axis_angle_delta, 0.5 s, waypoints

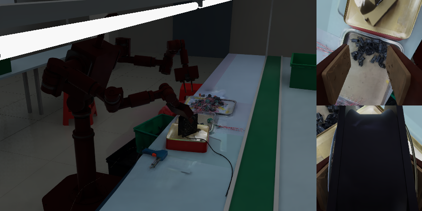R 596 -10 152, 31 55 -77, 87 -50 -1, 46. L 550 176 265, 23 -23 -94, -91 -38 -14, 33. Camera 1024 -1678 861, -32 88 -34, 94 34 0

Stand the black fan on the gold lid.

right position: 0.0 0.2 0.1; rotation: 0.36 -0.90 0.24 0.5; gripper: 7.4
left position: 0.0 0.0 0.0; rotation: 0.84 -0.54 0.11 0.1; gripper: 3.3
